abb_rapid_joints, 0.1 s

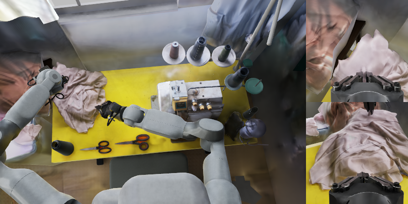R joints -13 78 -57 73 52 -22 2, 499 266 51, 34 71 -61, 91 -41 3, 0. L joints 152 38 -94 -72 -144 21 -48, 616 438 123, 35 22 -91, 53 -85 0, 9. Camera 111 -22 1324, 30 -2 -95, -5 -100 0
T_ROB_R: MoveAbsJ [-12.5,78.5,-56.9,72.6,52.0,-22.1,2.1], vmax, fine, tool0;
T_ROB_R: g_MoveTo 0.0;
T_ROB_L: MoveAbsJ [152.5,38.3,-94.5,-71.7,-144.2,21.2,-48.2], vmax, fine, tool0;
T_ROB_L: g_MoveTo 9.5;

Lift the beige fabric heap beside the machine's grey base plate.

T_ROB_R: MoveAbsJ [-12.4,78.3,-56.9,72.9,52.1,-22.5,2.2], vmax, fine, tool0;
T_ROB_L: g_MoveTo 0.0;
